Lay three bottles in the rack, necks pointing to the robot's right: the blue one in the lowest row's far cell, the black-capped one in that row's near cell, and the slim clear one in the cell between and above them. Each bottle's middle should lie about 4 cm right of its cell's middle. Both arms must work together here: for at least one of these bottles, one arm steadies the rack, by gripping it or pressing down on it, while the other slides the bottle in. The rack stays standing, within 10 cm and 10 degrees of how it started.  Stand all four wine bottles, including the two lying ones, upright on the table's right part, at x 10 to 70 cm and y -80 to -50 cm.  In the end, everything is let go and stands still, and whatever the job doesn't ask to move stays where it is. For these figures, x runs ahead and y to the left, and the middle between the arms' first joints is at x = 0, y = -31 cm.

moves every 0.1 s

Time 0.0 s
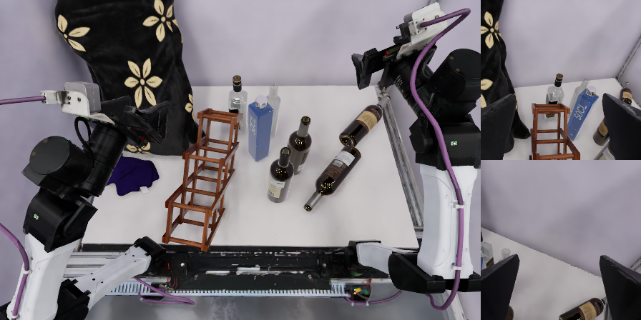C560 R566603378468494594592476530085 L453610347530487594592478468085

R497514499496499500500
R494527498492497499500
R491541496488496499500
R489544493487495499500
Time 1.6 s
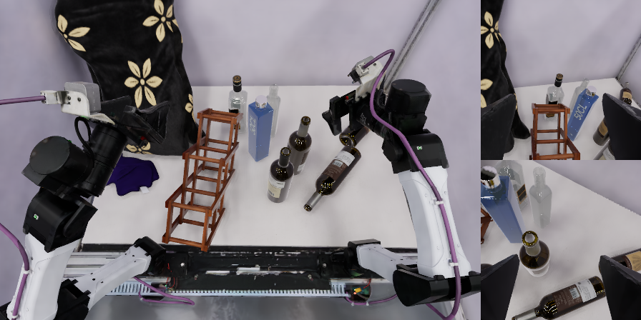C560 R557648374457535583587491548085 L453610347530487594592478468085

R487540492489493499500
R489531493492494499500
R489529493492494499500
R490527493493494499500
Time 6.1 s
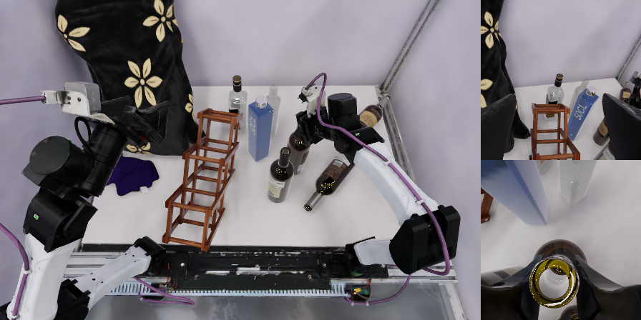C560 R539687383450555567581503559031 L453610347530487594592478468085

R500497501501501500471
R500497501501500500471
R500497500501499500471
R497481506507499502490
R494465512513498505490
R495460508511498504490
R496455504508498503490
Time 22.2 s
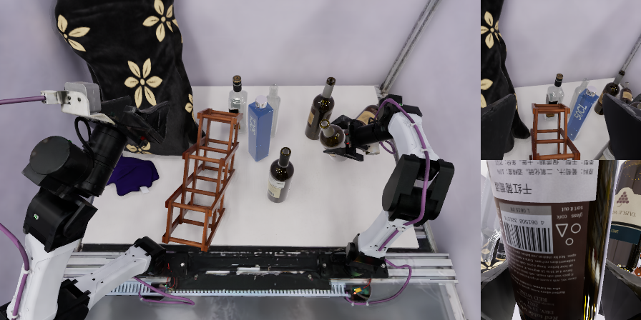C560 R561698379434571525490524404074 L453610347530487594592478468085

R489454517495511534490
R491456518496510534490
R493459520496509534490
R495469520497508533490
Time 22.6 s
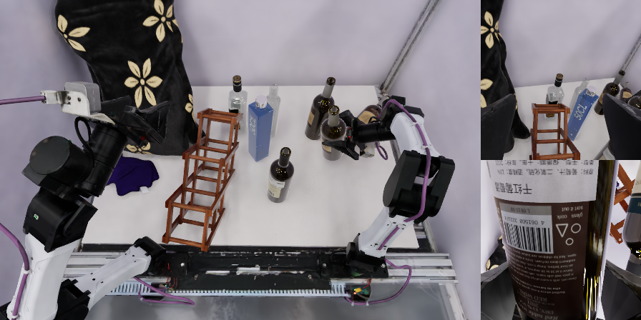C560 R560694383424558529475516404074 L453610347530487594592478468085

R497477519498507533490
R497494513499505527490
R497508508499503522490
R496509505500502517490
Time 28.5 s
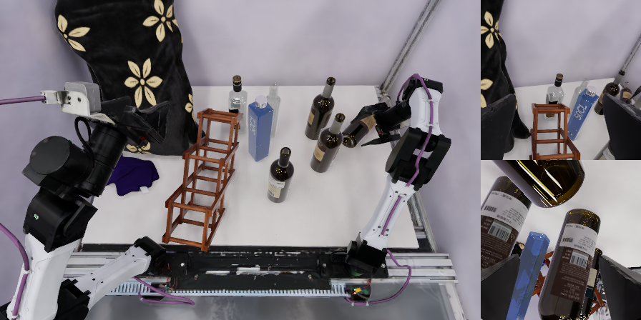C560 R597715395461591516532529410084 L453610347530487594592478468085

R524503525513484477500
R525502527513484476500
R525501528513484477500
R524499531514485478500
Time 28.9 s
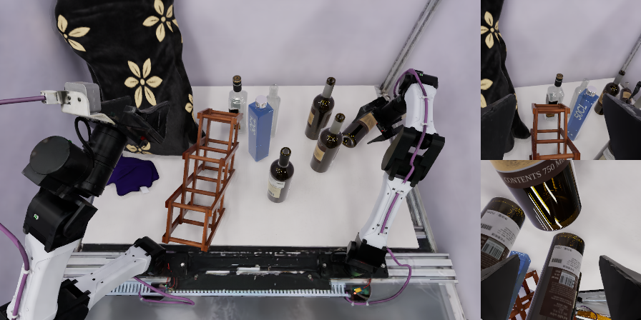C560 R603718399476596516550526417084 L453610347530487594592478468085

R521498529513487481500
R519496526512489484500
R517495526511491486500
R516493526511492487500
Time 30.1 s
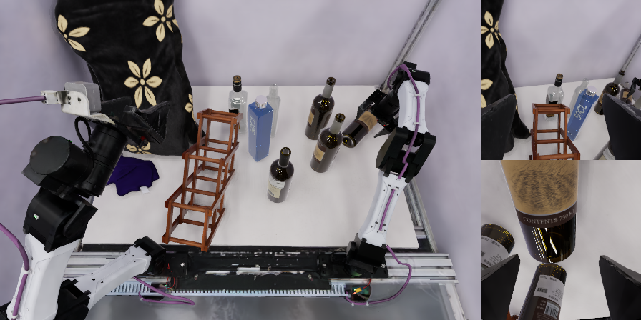C560 R609721406493598520567520429084 L453610347530487594592478468085

R505489517509498496500
R504489516509498496500
R504489514508499497500
R503489511506499497500
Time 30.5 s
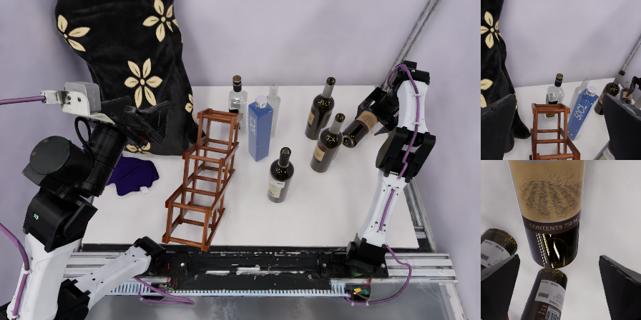C560 R610721409494597524569521430084 L453610347530487594592478468085

R502490507504499498500
R501491505503500499500
R500496501
hold
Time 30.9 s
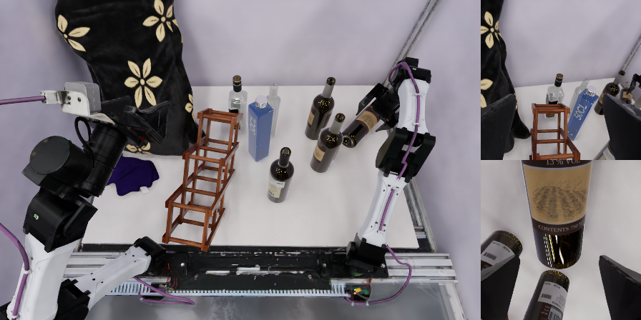C560 R611719411496596528569523432084 L453610347530487594592478468085

R499501498
R499501498
R499501498
R499501498
R499501498
R499501498
R499501498
R499500498
R499501498
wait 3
R500498500
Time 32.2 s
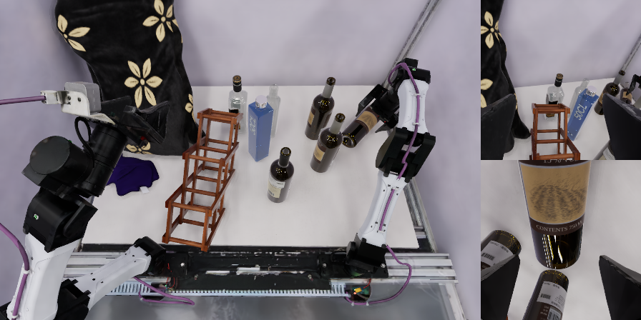C560 R611720411495596527569522431084 L453610347530487594592478468085

R500498500
R504505512503501498500
R509513523506502496500
R509527529507502496500
R508538531506501496500
R506544525503501498500
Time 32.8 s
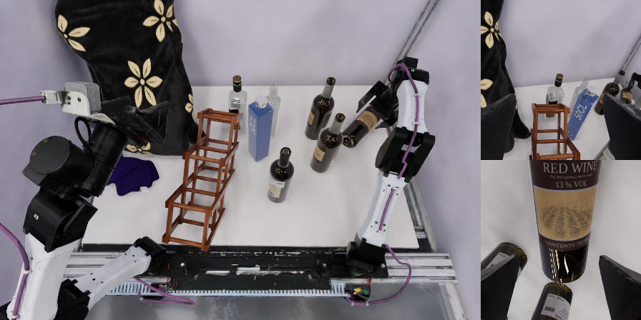C560 R612721416498594534570525433084 L453610347530487594592478468085

R503549518
R502546513498501499500
R502540511
R502535511
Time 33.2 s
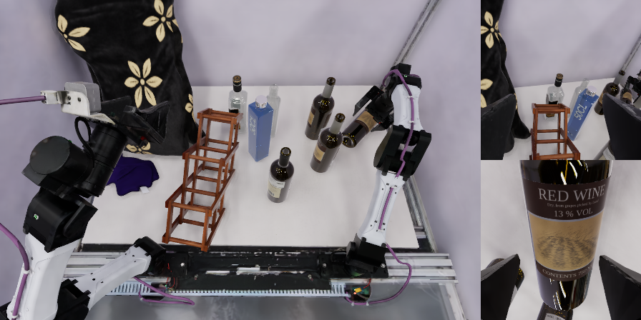C560 R612730419498594534570525433084 L453610347530487594592478468085

R501533508498501500500
R501531505497501500500
R501531503496501500500
R500531502496501500500
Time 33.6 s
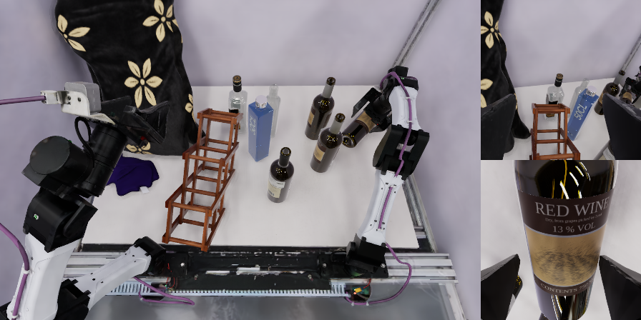C560 R612733420498594533569525432084 L453610347530487594592478468085

R500530502496501500500
R500528502497500500500
R500526502497500500500
R500524501497501500500
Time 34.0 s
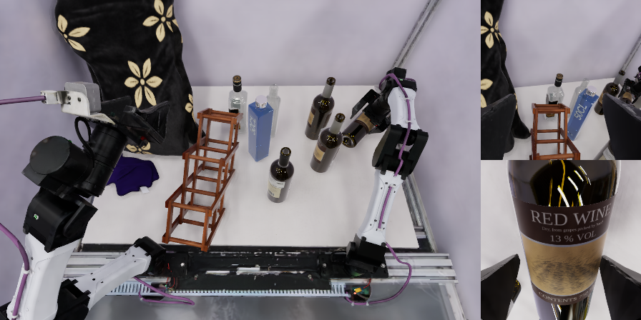C560 R612735420498595532569525432084 L453610347530487594592478468085

R500523501497501500500
R500522501497500500500
R500522501497500500500
R500522501497500500500
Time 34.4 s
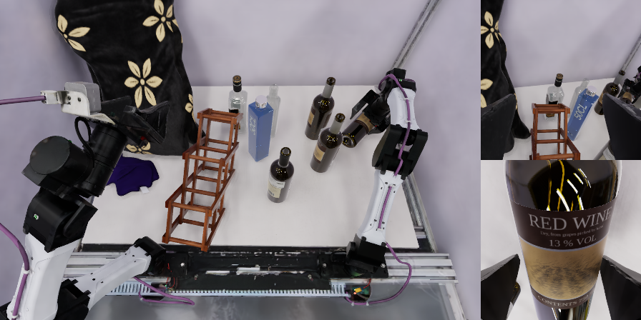C560 R612737420498595532569524432084 L453610347530487594592478468085

R500519500497500500460
R500510501499500499460
R501500502501500499460
R502500502500501499460
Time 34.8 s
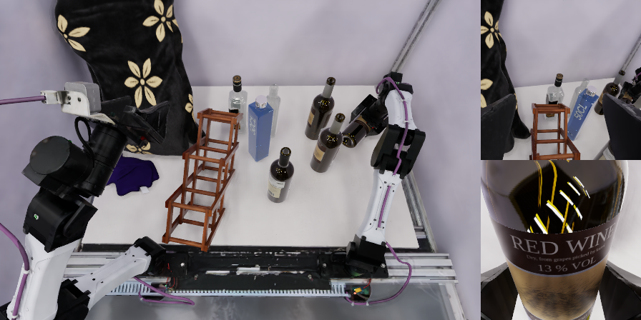C560 R612741420497596529569523432074 L453610347530487594592478468085

R501500502500500499460
R501500502
R501500502
R502500502
R502500502
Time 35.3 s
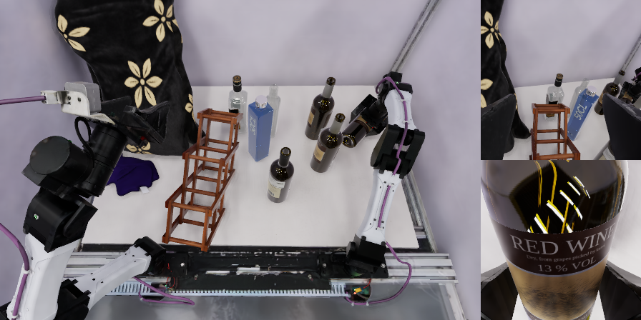C560 R612741420498596529569523432074 L453610347530487594592478468085

R502500502
R501500501
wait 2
R502489507505500499490
R503479513508500498490
R500473508508501498490
R497467504509501498490
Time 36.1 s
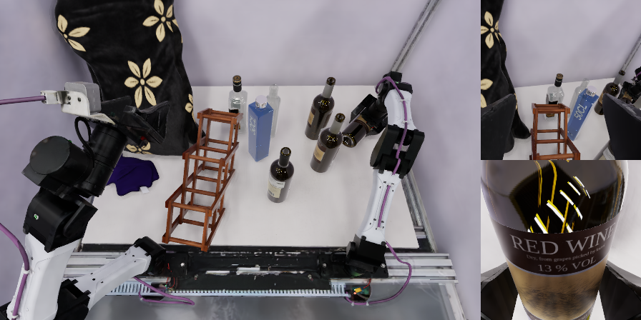C560 R612741420498596529569523431074 L453610347530487594592478468085

R491454496510500498490
R485442488510500498490
R483427493516496496490
R488428502518497496490
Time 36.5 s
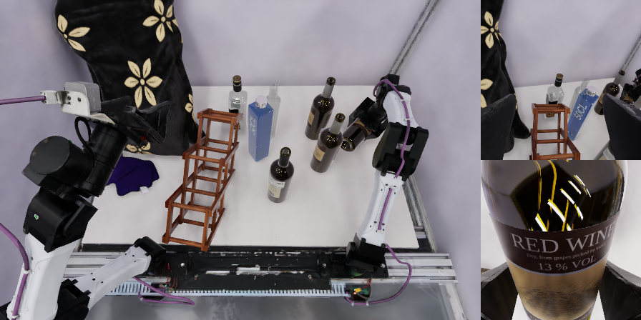C560 R608738414499596528570521432074 L453610347530487594592478468085

R492418514526494494490
R497429517524495495490
R500434519526494494490
R501435523528491493490
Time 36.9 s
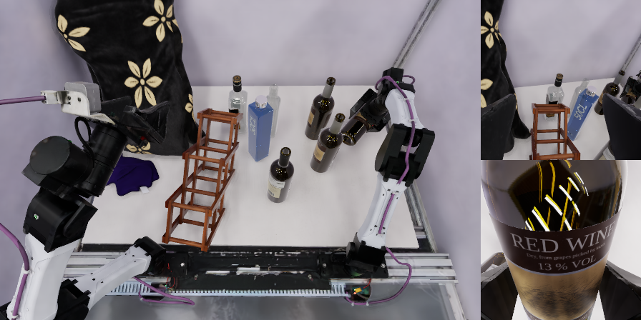C560 R608728417503591541573526437074 L453610347530487594592478468085

R502435528531489491490
R503429533534488490490
R503431530531490491490
R503428533533490491490
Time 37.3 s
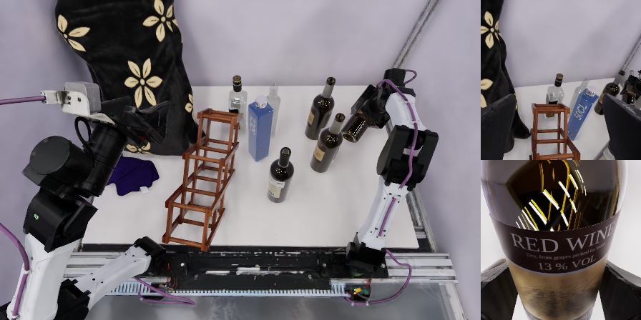C560 R609724421506584554578529445074 L453610347530487594592478468085

R503426534534489491490
R501431529530490492490
R501427531532489491490
R500429526529490493490
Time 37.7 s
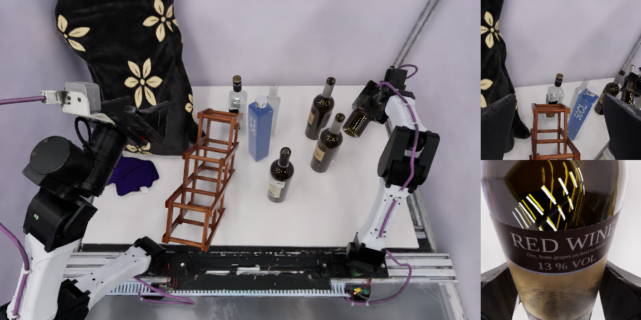C560 R610721426507577564583531453074 L453610347530487594592478468085

R501424528532489492490
R501426524529491493490
R499427521526492494490
R498430517523493495490
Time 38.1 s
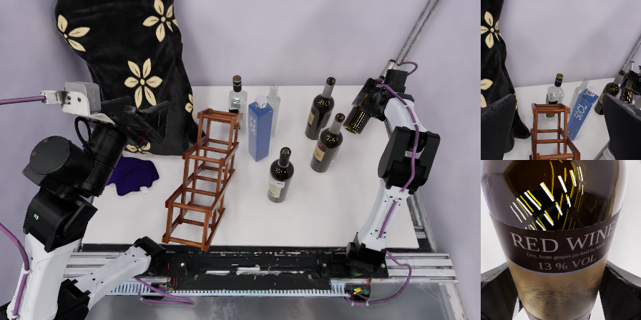C560 R611719430507571570585532459074 L453610347530487594592478468085

R500425521527491493490
R500426520527492494490
R499427518526492494490
R499429515523493495490
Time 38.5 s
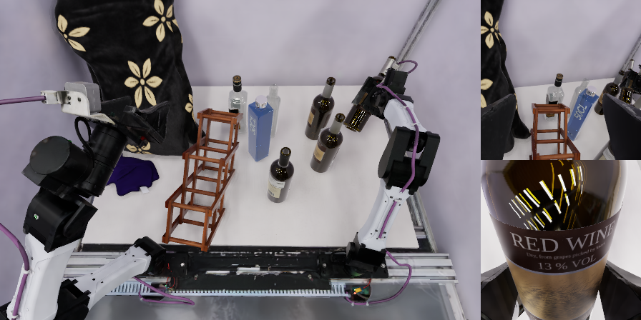C560 R611718432506567574587533463074 L453610347530487594592478468085

R499429513522494496490
R501423519527492493490
R501423518527492493490
R502426517525493494490
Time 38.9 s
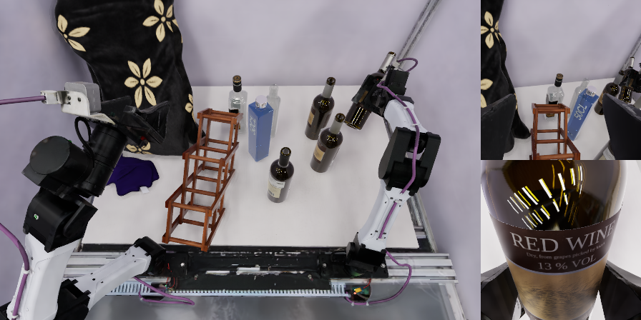C560 R610715434505562578589533468074 L453610347530487594592478468085

R505426520528493492490
R506427522531492490490
R508425525535490488490
R507427521531492490490
